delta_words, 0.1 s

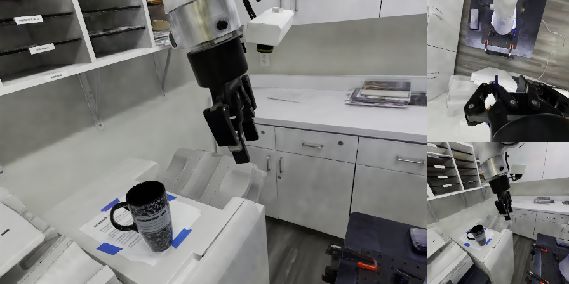R 28 209 379, 22 97 -4, -34 4 -94, 62. Camera 508, -6 46 89, 99 13 0

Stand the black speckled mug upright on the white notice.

R left 65 down 20 away 44 tipleft 3 close 22
